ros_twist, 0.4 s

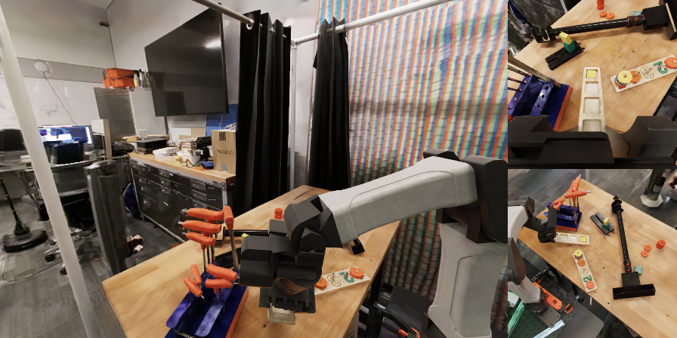R 276 174 79, 51 -39 -77, -73 -67 -14, 51. Camera 62 454 470, 69 -68 -24, -71 -71 -2

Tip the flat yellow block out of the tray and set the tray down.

twist: {linear: {x: 0.033, y: -0.069, z: 0.089}, angular: {x: 0.64, y: 0.13, z: -0.12}}
gripper: {position: 0.044}
